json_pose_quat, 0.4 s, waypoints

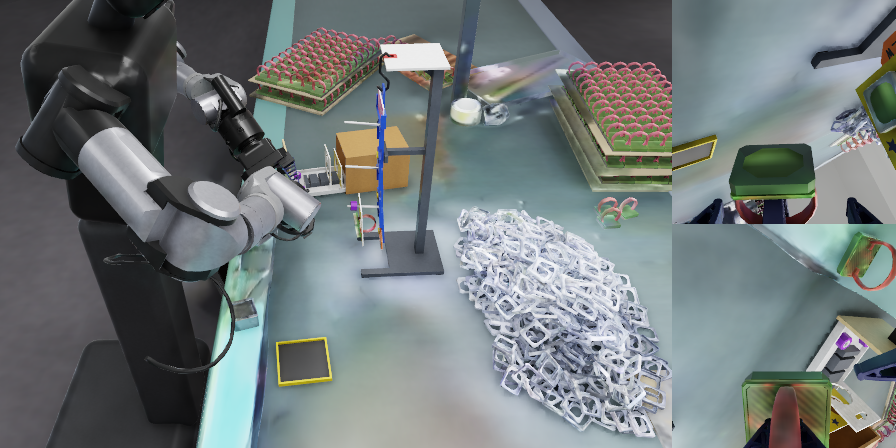R 309 28 133, -3 68 -73, -58 58 57, 11. L 292 70 147, 56 -56 -61, 83 40 39, 60. Camera 384 -1032 962, 1 78 -63, 100 -2 -1
{"right": {"position": [0.309, 0.028, 0.133], "rotation": [0.099, -0.289, 0.884, 0.353], "gripper": 0.011}, "left": {"position": [0.292, 0.070, 0.147], "rotation": [0.440, 0.543, 0.713, -0.058], "gripper": 0.060}}

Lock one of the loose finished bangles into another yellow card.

{"right": {"position": [0.314, 0.032, 0.135], "rotation": [0.102, -0.281, 0.886, 0.355], "gripper": 0.000}, "left": {"rotation": [0.440, 0.542, 0.713, -0.058], "gripper": 0.061}}
